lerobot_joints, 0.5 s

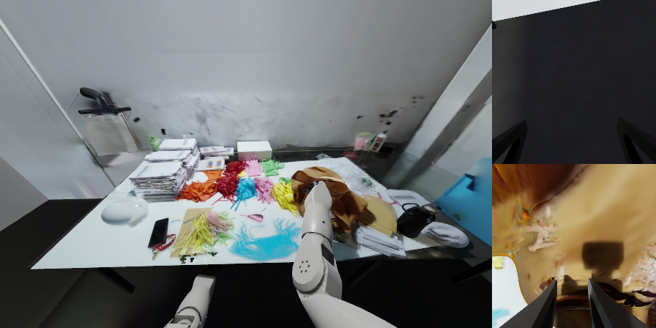R joints -42 15 -43 59 115 -54 71, 712 -347 54, 10 -11 -99, 15 -98 12, 32. L joints 18 5 -3 -20 -4 -13 -3, 594 292 -291, 77 8 -63, -3 -99 -16, 89. Torso joints -271. Base. Camera 153 61 775, 84 0 -55, 0 -100 0
{"right_j1.pos": -42.2, "right_j2.pos": 15.0, "right_j3.pos": -42.9, "right_j4.pos": 59.3, "right_j5.pos": 115.0, "right_j6.pos": -54.4, "right_j7.pos": 71.3, "right_grip.pos": 35, "left_j1.pos": 17.8, "left_j2.pos": 4.7, "left_j3.pos": -2.7, "left_j4.pos": -20.0, "left_j5.pos": -3.6, "left_j6.pos": -12.8, "left_j7.pos": -3.1, "left_grip.pos": 99, "t1.pos": -271.1, "forward.pos": 0.0, "left.pos": 0.0, "turn_left.pos": 0.0}

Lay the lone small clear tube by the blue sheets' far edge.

{"right_j1.pos": -42.2, "right_j2.pos": 14.3, "right_j3.pos": -43.6, "right_j4.pos": 57.9, "right_j5.pos": 115.1, "right_j6.pos": -54.4, "right_j7.pos": 71.1, "right_grip.pos": 34, "left_j1.pos": 17.8, "left_j2.pos": 4.7, "left_j3.pos": -2.7, "left_j4.pos": -20.0, "left_j5.pos": -3.6, "left_j6.pos": -12.8, "left_j7.pos": -3.1, "left_grip.pos": 99, "t1.pos": -271.1, "forward.pos": 0.0, "left.pos": 0.0, "turn_left.pos": 0.0}
